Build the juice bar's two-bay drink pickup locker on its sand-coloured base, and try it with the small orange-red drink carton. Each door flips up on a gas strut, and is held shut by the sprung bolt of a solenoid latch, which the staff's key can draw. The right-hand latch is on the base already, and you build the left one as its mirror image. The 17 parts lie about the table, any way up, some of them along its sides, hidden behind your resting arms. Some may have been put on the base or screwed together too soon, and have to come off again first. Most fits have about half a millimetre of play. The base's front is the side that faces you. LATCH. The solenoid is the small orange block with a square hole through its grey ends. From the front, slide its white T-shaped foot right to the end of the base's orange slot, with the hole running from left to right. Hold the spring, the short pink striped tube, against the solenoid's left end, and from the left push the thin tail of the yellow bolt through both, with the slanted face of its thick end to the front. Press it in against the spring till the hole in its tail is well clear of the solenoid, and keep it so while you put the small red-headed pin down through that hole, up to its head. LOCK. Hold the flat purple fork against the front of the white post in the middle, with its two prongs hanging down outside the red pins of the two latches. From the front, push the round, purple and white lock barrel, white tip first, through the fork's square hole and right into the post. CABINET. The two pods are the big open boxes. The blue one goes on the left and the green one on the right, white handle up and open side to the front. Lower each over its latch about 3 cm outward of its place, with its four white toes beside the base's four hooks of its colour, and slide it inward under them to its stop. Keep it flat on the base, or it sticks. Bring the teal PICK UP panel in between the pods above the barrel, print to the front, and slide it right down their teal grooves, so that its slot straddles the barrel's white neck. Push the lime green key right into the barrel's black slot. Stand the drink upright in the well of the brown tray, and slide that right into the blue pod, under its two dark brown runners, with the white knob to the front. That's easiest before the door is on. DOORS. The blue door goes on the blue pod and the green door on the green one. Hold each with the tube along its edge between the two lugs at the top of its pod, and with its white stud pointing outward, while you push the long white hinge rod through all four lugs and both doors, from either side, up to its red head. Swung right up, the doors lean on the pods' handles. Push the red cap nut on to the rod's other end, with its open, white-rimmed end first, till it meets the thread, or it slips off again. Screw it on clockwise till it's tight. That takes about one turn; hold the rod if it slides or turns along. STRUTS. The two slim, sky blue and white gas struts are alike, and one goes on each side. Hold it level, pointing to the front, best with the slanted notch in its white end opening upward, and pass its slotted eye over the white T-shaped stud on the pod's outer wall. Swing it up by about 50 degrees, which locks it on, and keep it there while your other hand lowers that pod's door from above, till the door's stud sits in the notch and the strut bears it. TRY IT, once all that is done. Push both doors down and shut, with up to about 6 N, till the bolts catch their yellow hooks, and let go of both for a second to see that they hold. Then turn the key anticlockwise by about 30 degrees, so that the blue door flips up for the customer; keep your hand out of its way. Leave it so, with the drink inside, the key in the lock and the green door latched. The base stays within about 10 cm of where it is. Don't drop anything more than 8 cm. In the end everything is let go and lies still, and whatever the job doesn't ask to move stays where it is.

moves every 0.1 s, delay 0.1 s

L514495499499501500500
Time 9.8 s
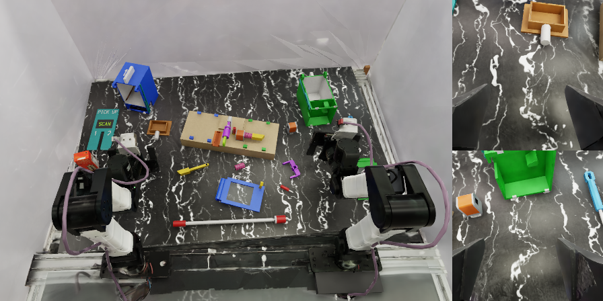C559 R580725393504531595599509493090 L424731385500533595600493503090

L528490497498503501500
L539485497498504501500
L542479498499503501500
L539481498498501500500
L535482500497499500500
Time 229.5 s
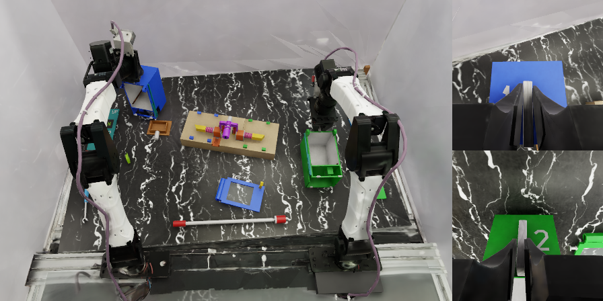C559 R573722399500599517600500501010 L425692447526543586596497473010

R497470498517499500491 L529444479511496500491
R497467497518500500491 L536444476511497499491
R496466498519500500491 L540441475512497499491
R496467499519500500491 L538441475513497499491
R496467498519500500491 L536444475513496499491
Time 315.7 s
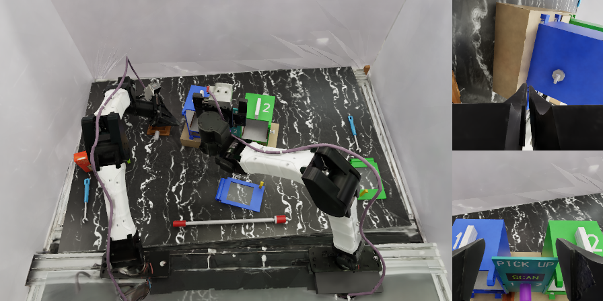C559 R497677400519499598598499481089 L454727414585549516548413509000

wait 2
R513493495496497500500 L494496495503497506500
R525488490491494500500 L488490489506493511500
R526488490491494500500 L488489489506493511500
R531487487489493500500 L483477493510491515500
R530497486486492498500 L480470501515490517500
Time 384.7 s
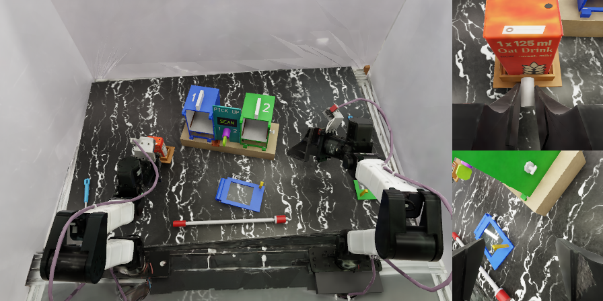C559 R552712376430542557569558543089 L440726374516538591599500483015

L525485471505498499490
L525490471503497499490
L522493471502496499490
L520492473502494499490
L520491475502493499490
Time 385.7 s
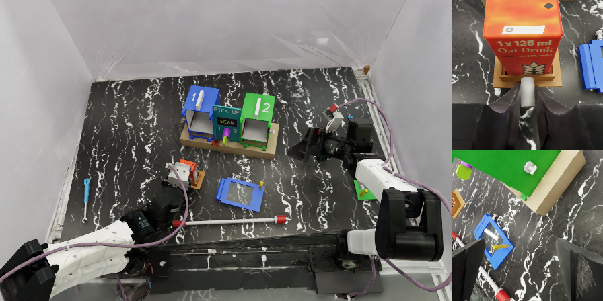C559 R552712376430542557569558543089 L466724351522543588596506473015

L516469540510493490490
L515467547511496489490
L518465547512500488490
L518466543512502489490
L517468541512503490490
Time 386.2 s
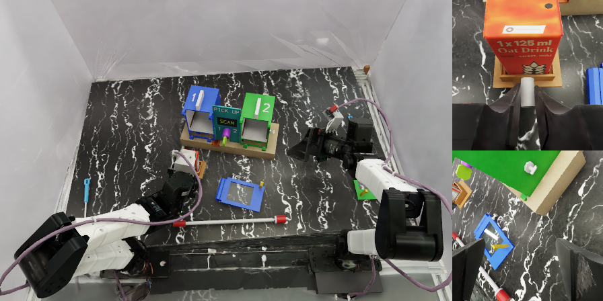C559 R552712376430542557569558543089 L466724362514545588598506482015

L517468536512504491490
L517468535512504492490
L515468533512503492490
L515469529512503492490
L514470527512503493490
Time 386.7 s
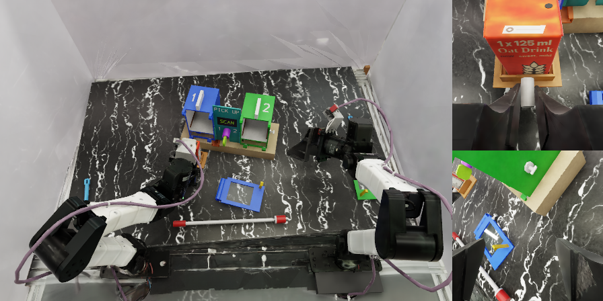C559 R552712376430542557569558543089 L468724371516545588598504481015

L513471526512503493490
L512471526512502493490
L512471526512502493490
L512470525512502493490
L511470522512502493490
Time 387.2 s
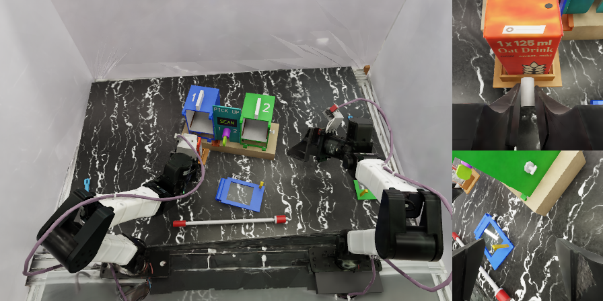C559 R552712376430542557569558543089 L469725375517545588598503480015

L511469519512502493490
L510470517512501494490
L510470517512501494490
L509470517512501494490
L509471517512501494490
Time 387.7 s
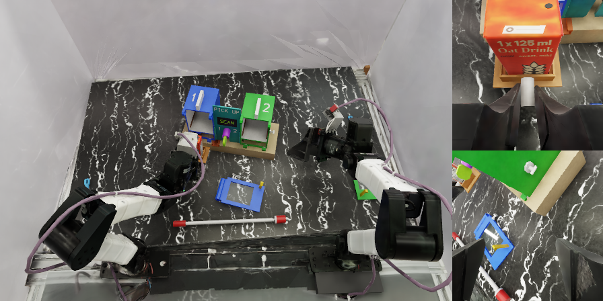C559 R552712376430542557569558543089 L469724375518545588598503479015

L509473516512501494490
L507477512510500495490
L505483509507500496490
L504488506505500497490
L502492503503500497490
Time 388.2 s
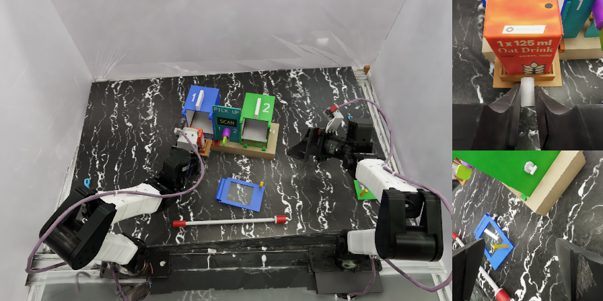C559 R552712376430542557569558543089 L471718379520536591598501478015

L501497501
hold
L499502499
L499503498
L499503498
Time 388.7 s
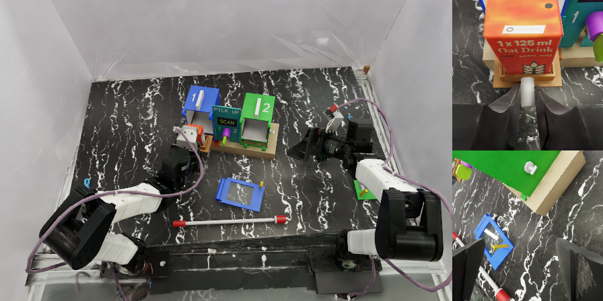C559 R552712376430542557569558543089 L471716380520533592598500478015

L499503498
L499503498
L499503498
L499503498
L499503498
L499504500
L500504502
L500504504
L501504505
L502503507499499501490
L503500508
L504497508
L503495506
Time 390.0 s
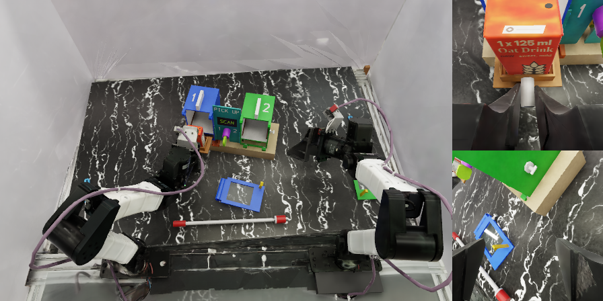C559 R552712376430542557569558543089 L471719381520536591598501479015

L503495505
L502496505
L502496505
L502497504
L501498502
